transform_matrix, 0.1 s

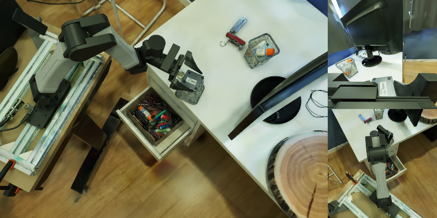R 446 296 108, 99 -2 -11, -4 -98 -17, 74. Camera 508 -100 1031, -12 26 -96, 90 43 0
matrix: 0.106 -0.039 0.994 0.446 -0.172 -0.985 -0.020 0.296 0.979 -0.168 -0.111 0.108; gripper: 0.074

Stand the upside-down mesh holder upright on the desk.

matrix: 0.118 -0.055 0.991 0.441 -0.011 -0.998 -0.054 0.297 0.993 -0.004 -0.119 0.096
